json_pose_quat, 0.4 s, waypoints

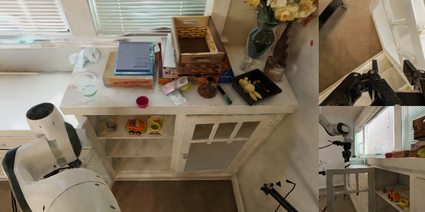R 478 246 365, -1 10 -99, 74 67 6, 45. Camera 96 -23 1143, 59 -14 -79, -23 -97 0
{"arm": {"position": [0.478, 0.246, 0.365], "rotation": [0.027, -0.402, -0.914, -0.044], "gripper": 0.045}}

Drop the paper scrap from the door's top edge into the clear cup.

{"arm": {"position": [0.509, 0.339, 0.322], "rotation": [0.001, -0.555, -0.832, -0.004], "gripper": 0.037}}
